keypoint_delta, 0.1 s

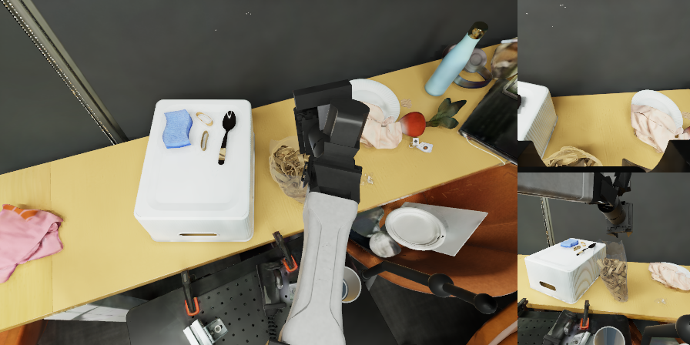R 127 540 375, -3 45 89, 98 -17 11, 43. Camera 827, 0 89 45, 100 0 0

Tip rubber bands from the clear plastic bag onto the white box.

R508497488498494502488492505
